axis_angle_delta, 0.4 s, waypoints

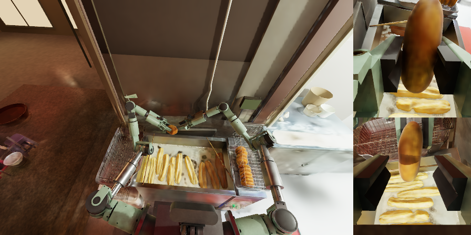R 566 62 534, -12 82 -56, 98 0 -21, 42. L 563 143 501, -11 -83 -54, -98 0 20, 25. Camera -71 62 1357, 66 3 -75, 8 -100 2

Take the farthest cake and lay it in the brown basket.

right rotation: 0.43 -0.57 0.70 0.1; gripper: 4.3
left position: -2.2 10.4 -0.3; rotation: 0.96 -0.27 -0.08 13.7; gripper: 1.9
